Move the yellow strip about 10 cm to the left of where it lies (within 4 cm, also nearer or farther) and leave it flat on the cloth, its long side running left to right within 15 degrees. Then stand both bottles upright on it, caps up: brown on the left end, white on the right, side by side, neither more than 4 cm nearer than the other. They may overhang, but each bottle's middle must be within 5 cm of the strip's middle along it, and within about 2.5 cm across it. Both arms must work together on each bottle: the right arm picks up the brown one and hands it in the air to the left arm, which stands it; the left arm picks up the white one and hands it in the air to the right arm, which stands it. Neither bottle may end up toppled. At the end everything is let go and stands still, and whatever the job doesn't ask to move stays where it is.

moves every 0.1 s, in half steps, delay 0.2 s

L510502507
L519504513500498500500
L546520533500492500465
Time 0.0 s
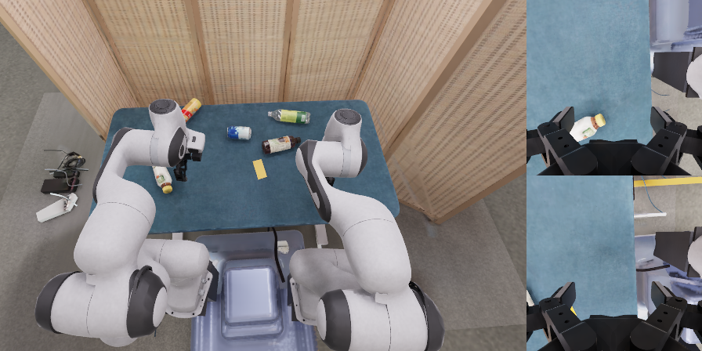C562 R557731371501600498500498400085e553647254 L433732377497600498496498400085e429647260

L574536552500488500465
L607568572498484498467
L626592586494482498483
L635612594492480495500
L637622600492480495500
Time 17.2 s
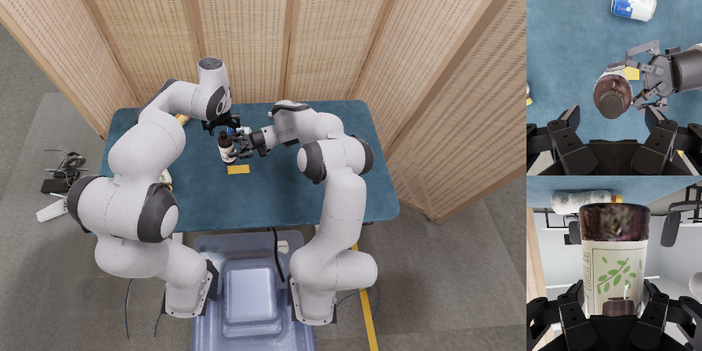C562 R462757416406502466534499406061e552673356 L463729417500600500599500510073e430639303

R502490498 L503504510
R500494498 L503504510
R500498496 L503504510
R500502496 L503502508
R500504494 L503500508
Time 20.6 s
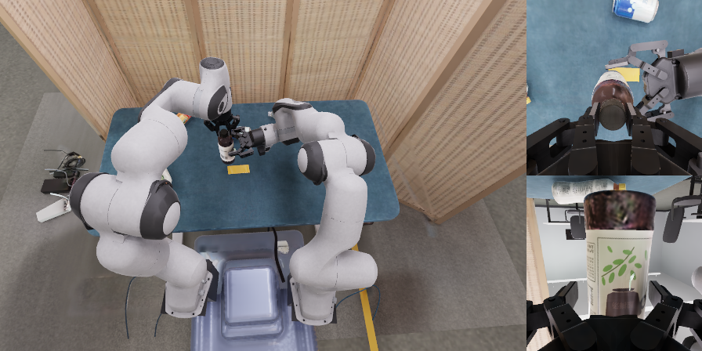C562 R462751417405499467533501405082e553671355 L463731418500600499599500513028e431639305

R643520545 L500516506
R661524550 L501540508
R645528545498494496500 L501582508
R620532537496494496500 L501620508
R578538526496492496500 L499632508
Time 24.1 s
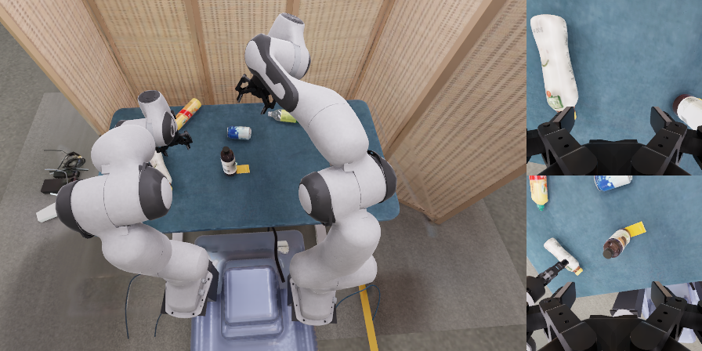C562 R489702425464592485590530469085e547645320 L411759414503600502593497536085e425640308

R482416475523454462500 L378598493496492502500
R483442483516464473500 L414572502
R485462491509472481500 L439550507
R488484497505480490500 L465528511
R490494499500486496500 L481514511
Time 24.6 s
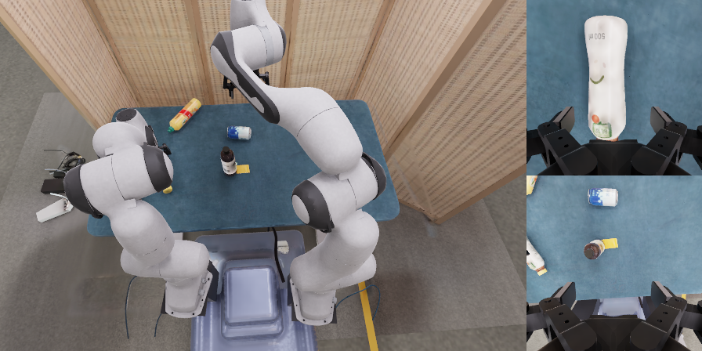C562 R487683420497600499600503500085e543645318 L384779410501600501589499545085e422644323

R490498497500490500500 L489508509
R490498493500490500500 L492506505
R491496491500490500500 L492508503
R493494489502490500500 L494508504
R493494489502492500500 L492508503
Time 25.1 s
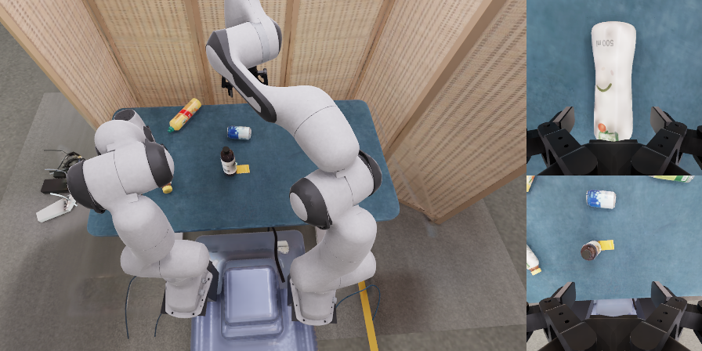C562 R486683421500600499600500504085e541646320 L382780411500600501589499545085e422645326

R495496490 L492508503
R499496492 L494506502
R502498494
R504498494
R506498496
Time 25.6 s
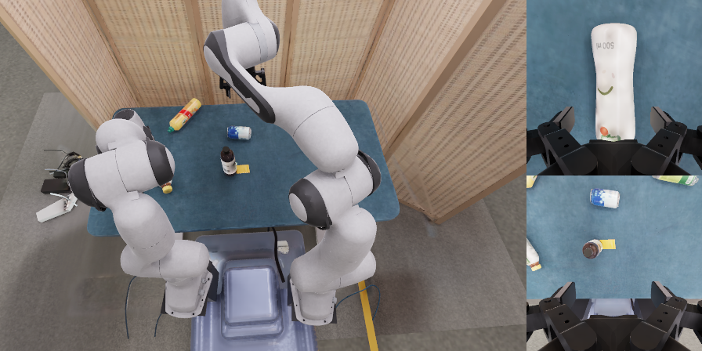C562 R485682420500600499600500508085e541646320 L381782411500600500590500543085e422646328

R506498496 L502496498
R504502496 L502496498
R504504496 L502496498
R504506498 L502496498
R504504500 L502496498
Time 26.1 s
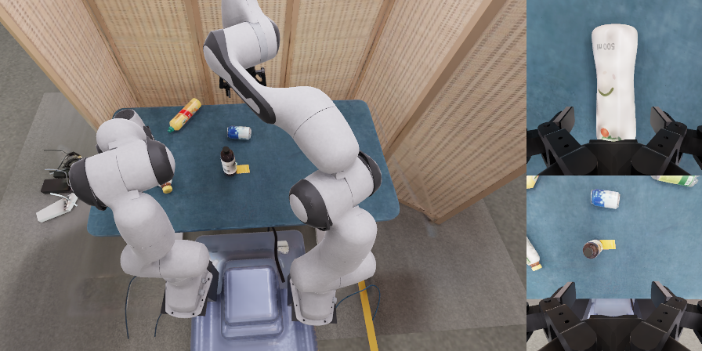C562 R485681420500600500600500508085e541646320 L380782411500600500590500543085e422646328

L502496498
L502496498
L504496498
L504496498
L504496498
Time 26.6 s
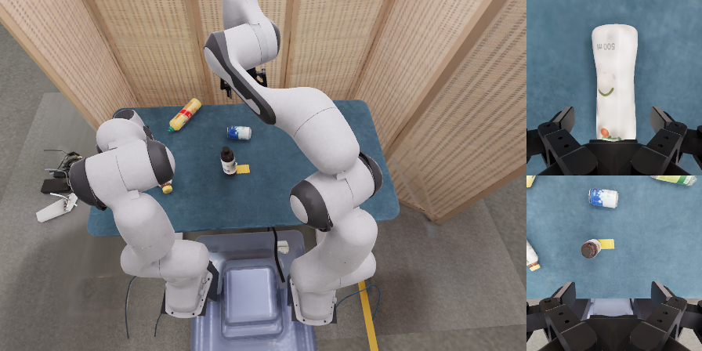C562 R485682420500600500600500508085e541645319 L380782411500600500590500543085e422646328

L502496498
L502496498
hold
hold
hold
hold
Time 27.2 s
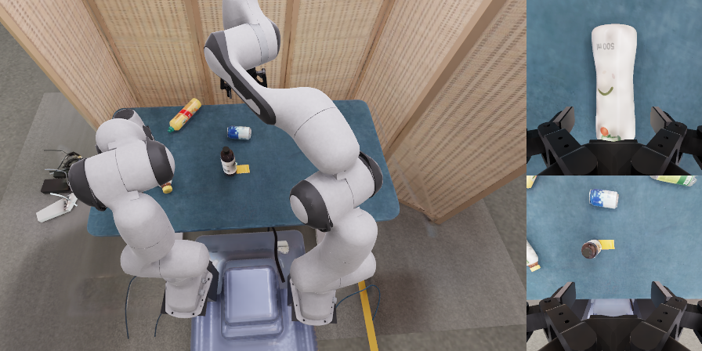C562 R485682420500600500600500508085e541645319 L381781411500600500590500543085e422646328

hold
L502516502500498500500
L501530508500496500500
L501562510
L499596512
L497612512
L495618512
L491596509
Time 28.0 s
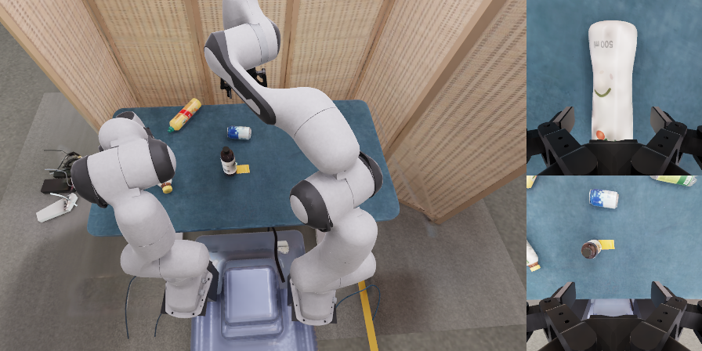C562 R485682420500600500600500508085e541645319 L381784411502600501589498545085e422647330

L491572513
L489542517
L491522519
L491514519504500502460
L493512518504500502460
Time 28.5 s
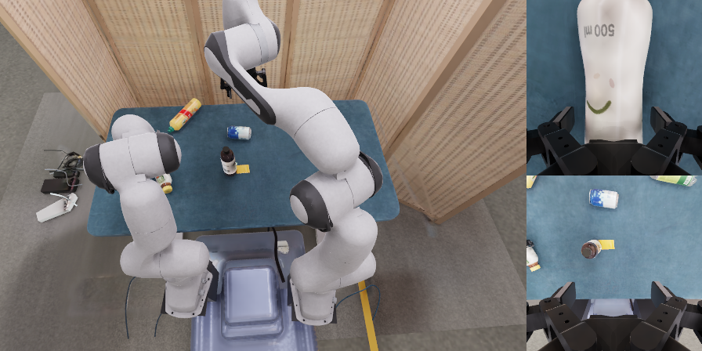C562 R485682420500600500600500508085e541645319 L382799410501600499589500545085e422653341

L493512516502502502460
L495514514502502500460
L493514512502502500460
L495514512502502502460
L495496510502502502460
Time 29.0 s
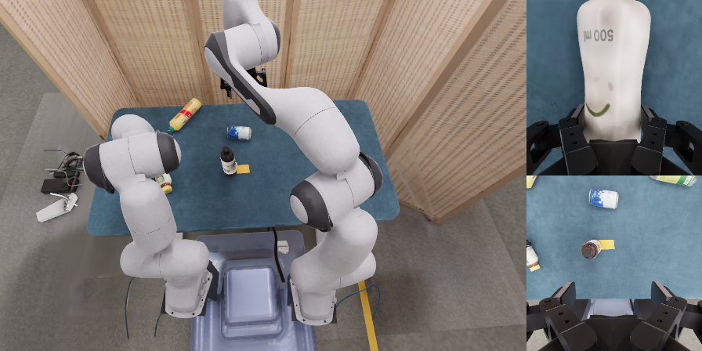C562 R485682420500600500600500508085e541645319 L381799411501600500589499545058e422653341

L495478510
L495434510
L497390510500500502490
L519350509501494492490
L542324507501486484490
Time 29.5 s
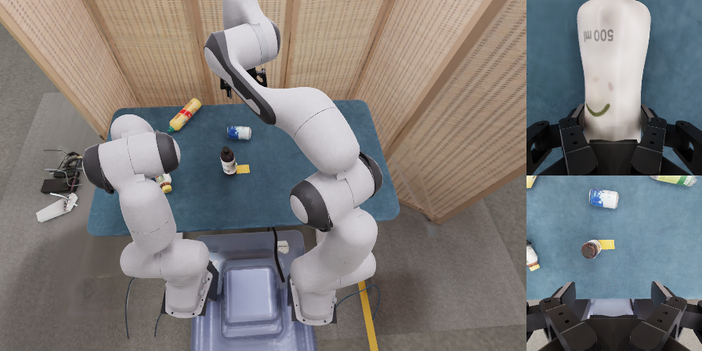C562 R485682420500600500600500508085e541645319 L381798412501600500589499545057e422653339

L584318504502474468490
L612324498499464456490
L641332498496456446490
L656340504493452439490
L662346508487450435490
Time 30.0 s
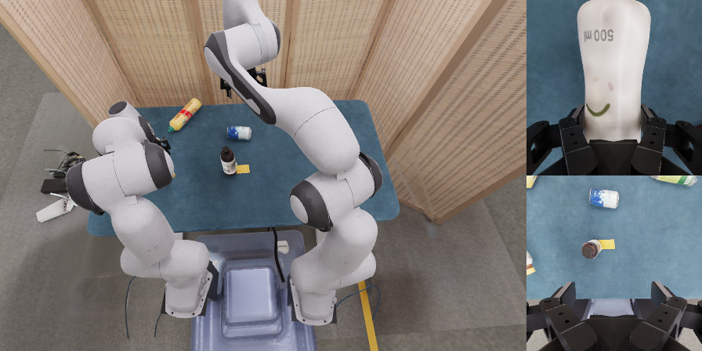C562 R485682420500600500600500508085e541645319 L392771414519598501582484555057e422644324

L662348510483452435490
L660348510477454434490
L658348508473456434490
L658356506469460433490
R498500500 L658364504465462431490
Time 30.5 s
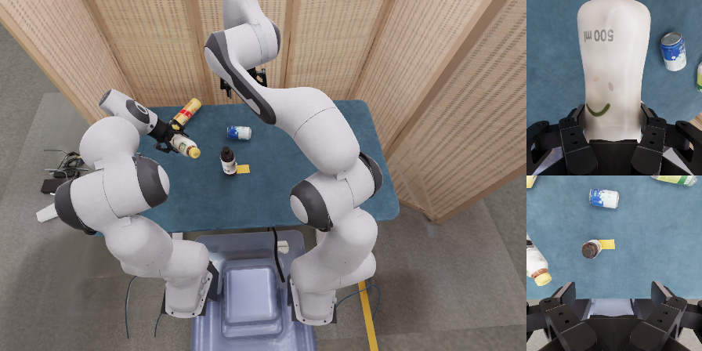C562 R485682420500600500600500508085e541645319 L422746416558581505549461578057e423641312

L658386502461466431490
R496500500 L658404502459470431490
R496500500 L658432500455476430490
R496500500 L659454498451480430490
R496500502 L653474497451486432490
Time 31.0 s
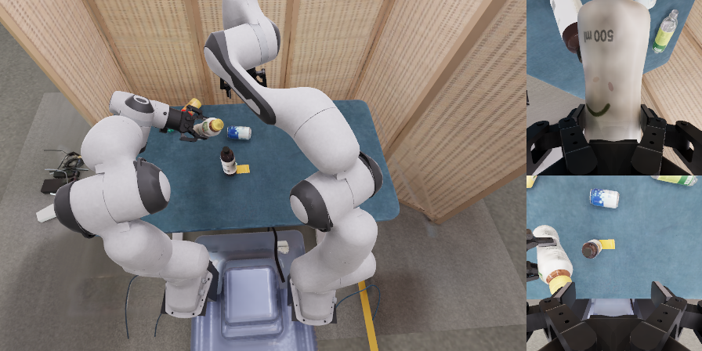C562 R485682420500600500600500508085e541645319 L452725419587549508511464593057e424641311

L644486499451490434490
R498504502 L622488499456496443490
R498508502 L600488499462500451490
R498526502 L566482499470502466490
R498544502 L540478499478502476490
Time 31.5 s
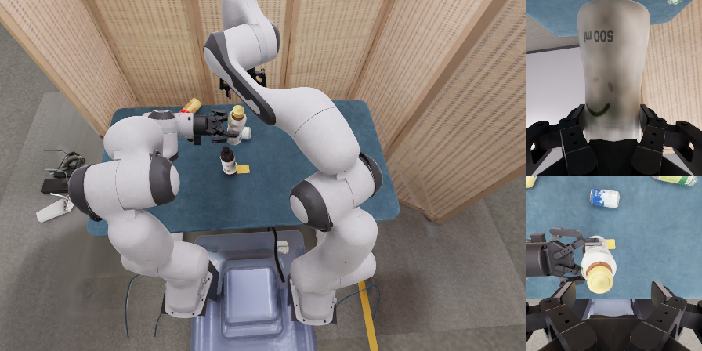C562 R485682420500600500600500508085e541645319 L478722420598515510493485599057e427642318

R498562502 L520474498485502485490
R502570498 L510468497489502491490
R504558494 L506468494490504493490
R509540491 L507470492492504493490
R511520489 L507470492492504493490
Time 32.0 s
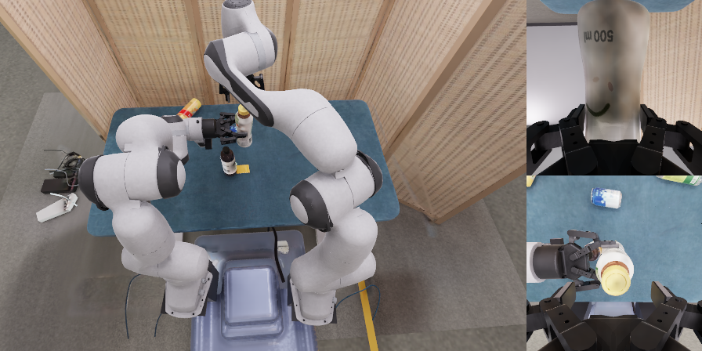C562 R483689421500600499600500508085e541645319 L486724421599503510490496599057e429644324

R511506489 L507470492492504493490
R509500489 L506474494494504496490
R509500491 L504480496
R509504491 L502486496
R509504493 L500494496
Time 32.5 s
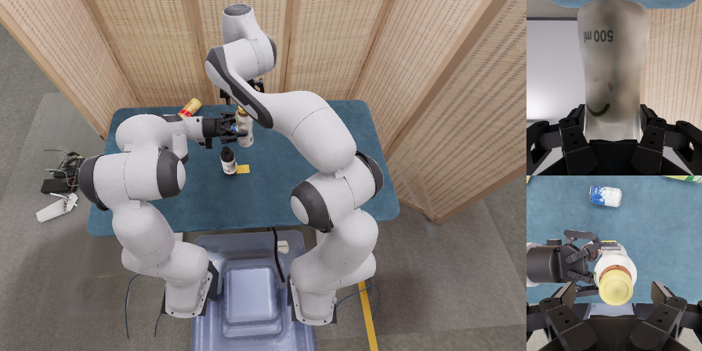C562 R484693421500600499600500508085e542645318 L487722420600501508492499600057e429644324

R507504492 L500498496
R506502494 L498502496
R504500496 L498506496
L498506496
L498506496
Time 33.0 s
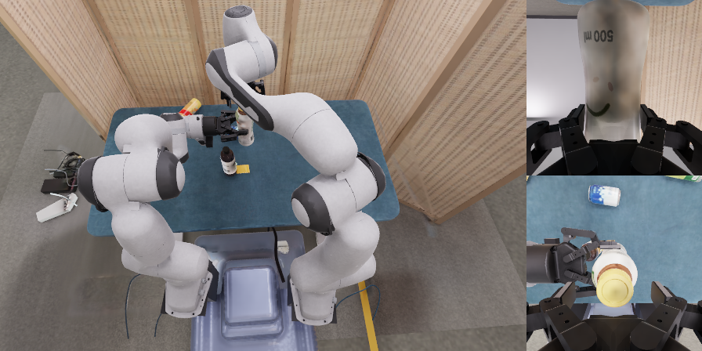C562 R484693420500600500600500508085e542644317 L487719420600500507493500600057e429644323

L498504496
L500504498
hold
R496500502
R496500502
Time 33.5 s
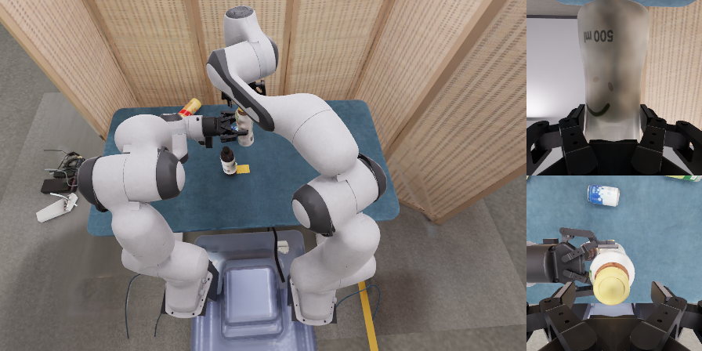C562 R485693419500600500600500508085e542644316 L487720420600500508492500600057e429644323

R496500502
R496500502
R496500502
R496500502
R498500502
R498500502
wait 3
R500500504500500500460
R500500504500500500460
R500500504500500500460
R498500504500500500460
R498500502500500500460
R498500502500500500460
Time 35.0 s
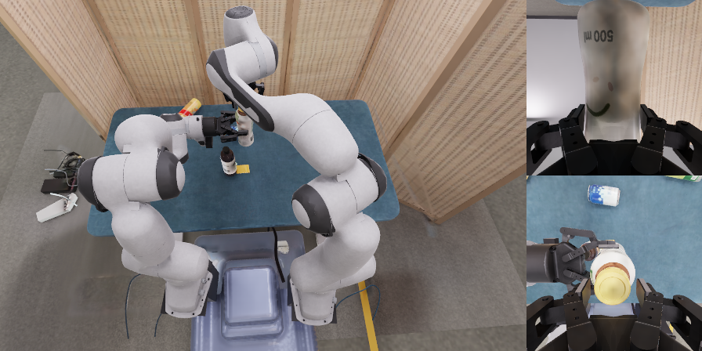C562 R485693419500600500600500508048e542644316 L487720420600500508492500600057e429644323

R500500502500500500463
R500500502500500500463
R500500502500500500463 L500500498500500500528
L500500498500500500528
L488500497500500500528
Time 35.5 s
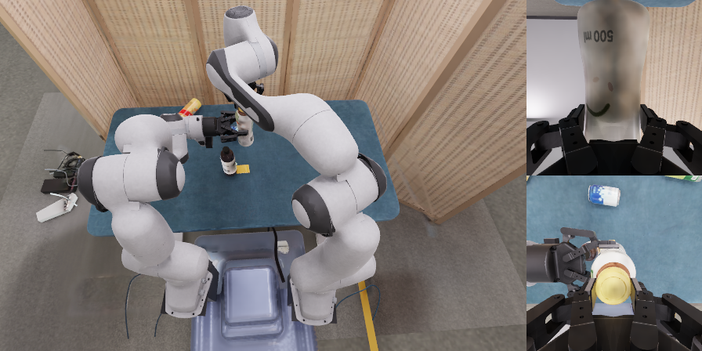C562 R485693419500600500600500508037e542644316 L487720420600500508492500600057e429644323

L476502496500500500521
R500492502 L432510493498500500508
R500486500 L388516490
R500508500 L354520489
R500536498 L338520492
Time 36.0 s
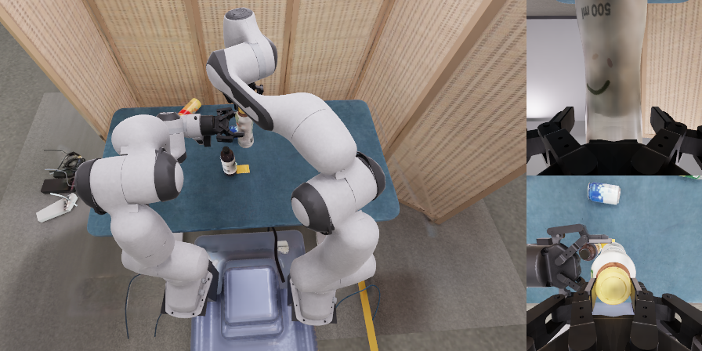C562 R484695420500600499600500508037e542645317 L484717420600500507493498600085e428643321

R502586496 L358522495
R505630492 L384524499
R505658486 L425530504
R503670482 L455534507496504502500
R499668480 L477536508496504502500
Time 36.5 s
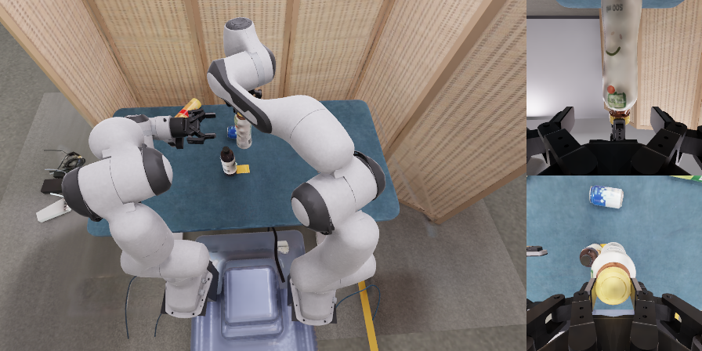C562 R483705422499600500600501508037e542645317 L457716417600499510490498599085e422643321

R493662481 L487536509496504502500
R493642483 L491534507496504502500
R495626486 L491532507496504502500
R501600488 L492532505496504502500
R507580490502504494490 L492532505
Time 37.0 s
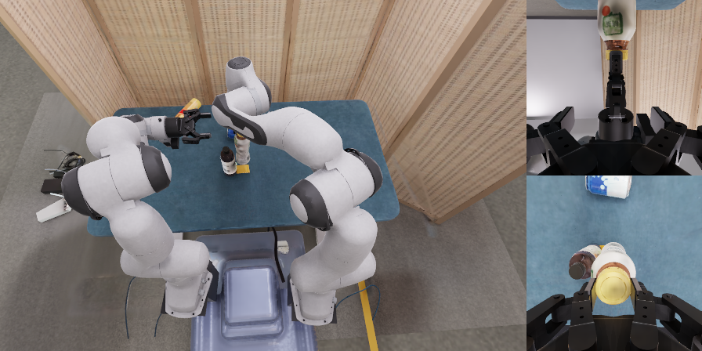C562 R481732421498600499600502509037e541646320 L454716417600499510490498599085e422644322

R507554490502504494490 L491528507
R507536490502504494490 L492520505
R507520490502504496490 L494512504
R507510490502504496490
R509508491502504496490 L500496498
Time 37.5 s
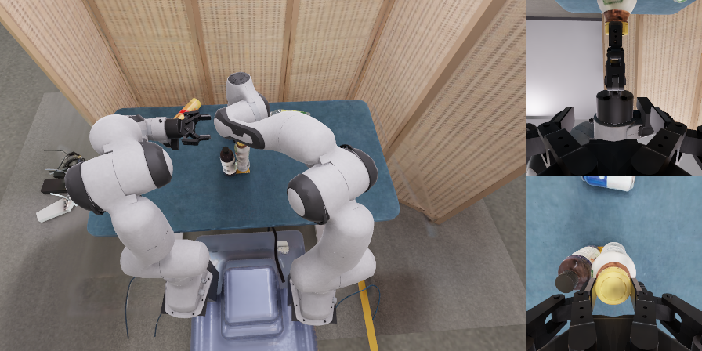C562 R480747421498600498600502510037e540648324 L453720417600500508492500600085e421645325

R507506490502504496490 L502492498
R507506490502504496490 L502492496
R507506490502504496490 L502494496
R507506490502504496490 L502494496
R507504490 L502494496
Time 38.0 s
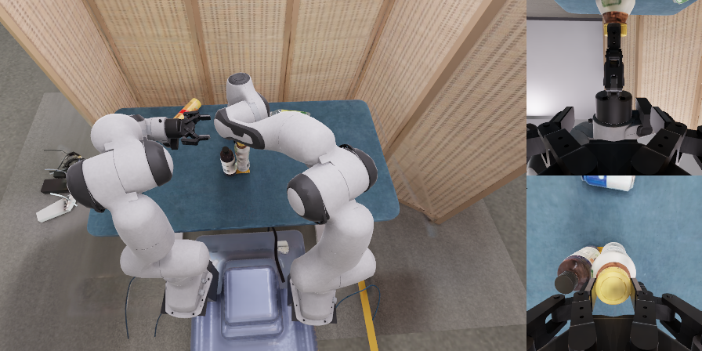C562 R480748421498600498600502509037e540648324 L453721418600500508492500600085e421646327

R507500492 L502494496
R506496494 L502496496
R506492496 L502498496
R504492496 L502500496
R504492496 L502502496
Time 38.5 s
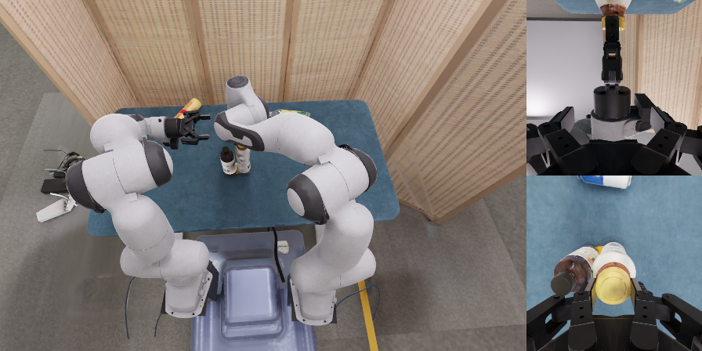C562 R480750420500600499600500508037e540648324 L453720418600500508492499600085e421646326

R504494496 L502504498
R504498498
hold
hold
hold
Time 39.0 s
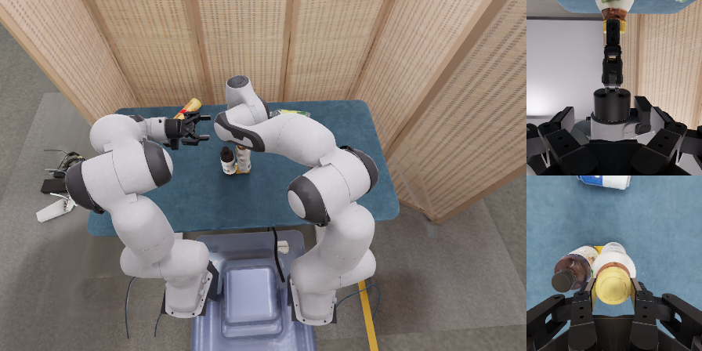C562 R481748419500600500600500508037e540647322 L453720417600500508492500600085e421645326

hold
hold
hold
hold
R496502500
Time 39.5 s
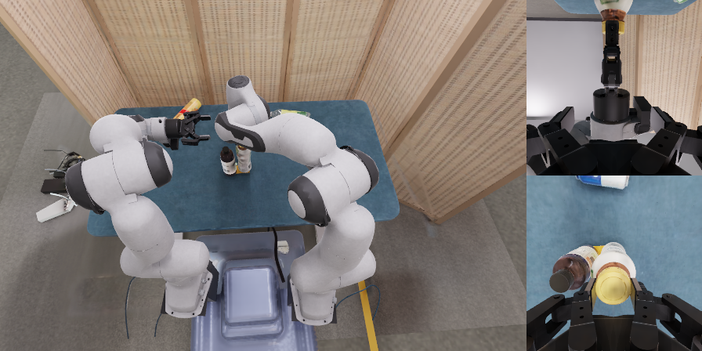C562 R481748419500600500600500507037e541647322 L453720417600500508492500600085e421645326

R496506500
R496510500
R496520500
R496528502
R496534504
R494538506
R493534508
R493530508
R493528508500500500530
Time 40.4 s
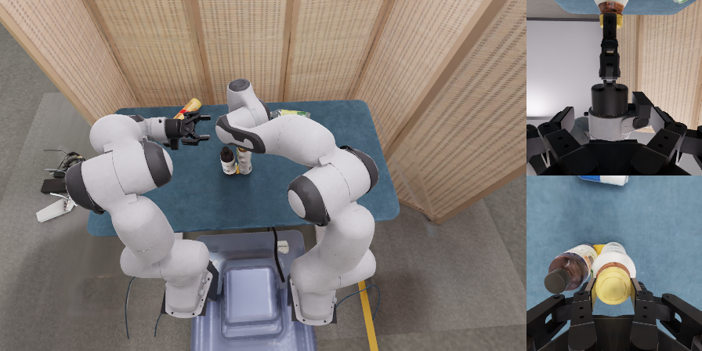C562 R482751418500600500600500508037e541647323 L453720417600500508492500600085e421645326

R493526508500500500530
R493526508500500500530
R494526506498500500522
R496512502498500500510
R496494502
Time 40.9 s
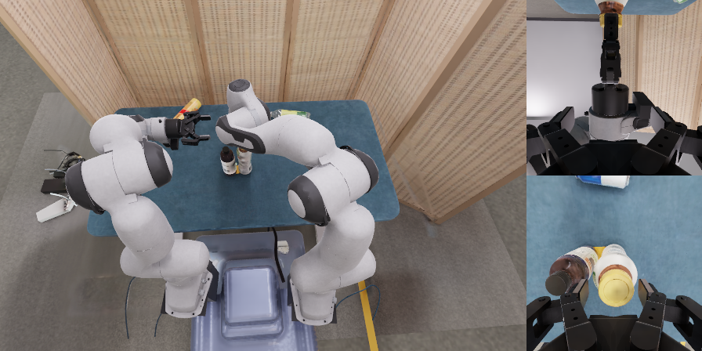C562 R482751419500600501600500508057e540647323 L453720417600500508492500600085e421645326

R498456502
R500422500
R523410486
R544408471
R563428457
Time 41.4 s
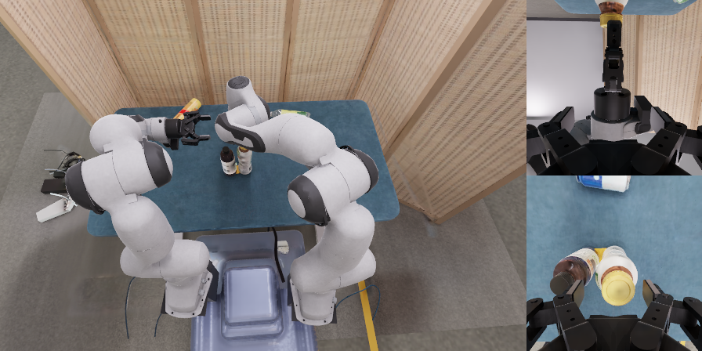C562 R481747420500600501600500508067e541647322 L453720417600500508492500600085e421645326

R572446447
R562468446494498504500
R550482450494498504500
R531492460494496504500
R516496467494496504500
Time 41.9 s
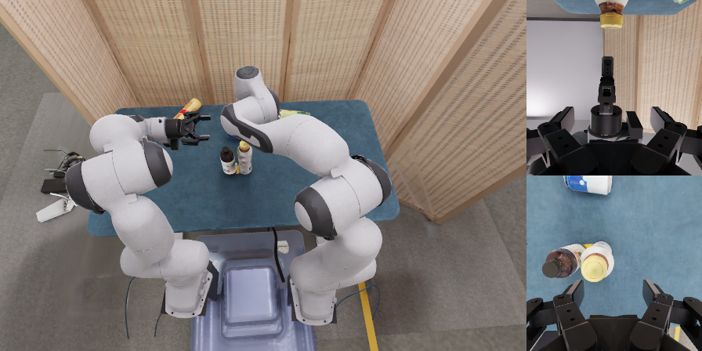C562 R490736418502600502600498506067e544643314 L453720417600500508492500600085e421645326

R506498474494496506500
R504498478494496506500
R504496478494496506500
R503496480494496506500
R505496482496498504500
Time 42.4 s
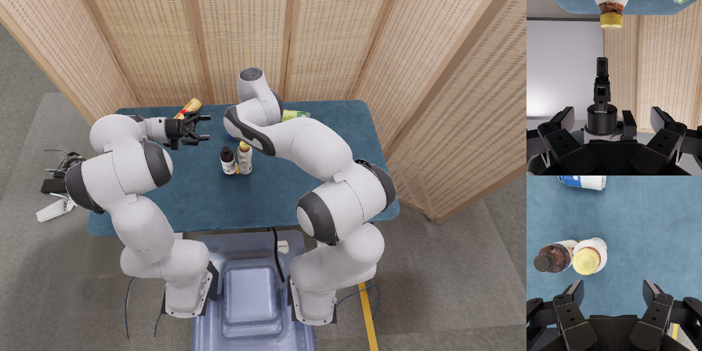C562 R494735415502600502600497506067e545642310 L453720417600500508492500600085e421645326

R505496486
R501496492
R498498494
hold
R496502500
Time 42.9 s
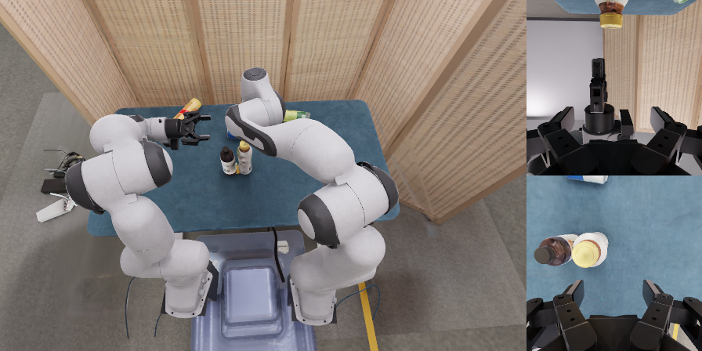C562 R494734413500600500600500507067e545642308 L453720417600500508492500600085e421645326

R496502502
R498502502
R498502504
R498502504
R500502504
R500502504
R498502504
R498502504
R498502504
R498502504
R498502504
R498502504
R498502504
R498502504
R498502504
R498502504
R498502504
R498500504
R498500504
R498498504
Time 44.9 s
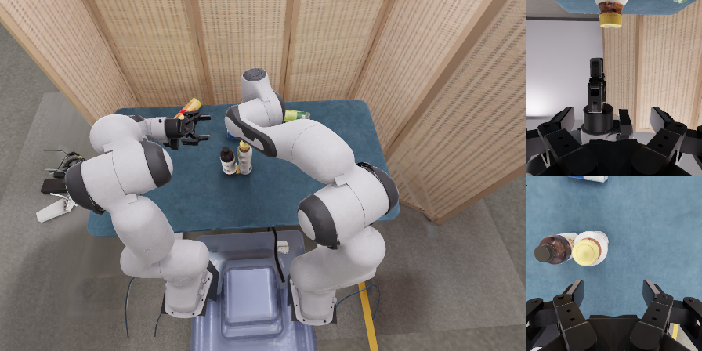C562 R494735412500600499600500508067e545641308 L453720418600500508492500600085e421645326

hold
hold
hold
hold
hold
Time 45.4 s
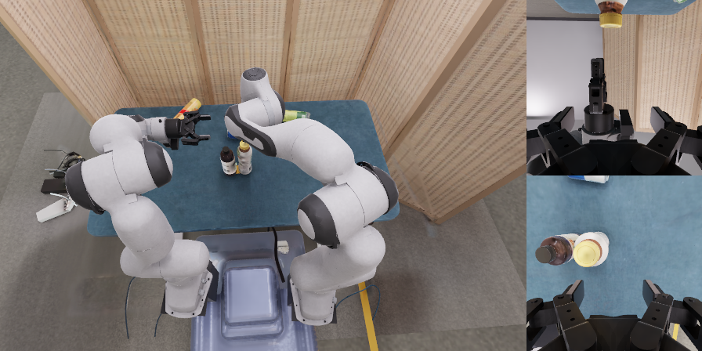C562 R494734413500600499600500508067e545642309 L453720418600500508492500600085e421645326

done
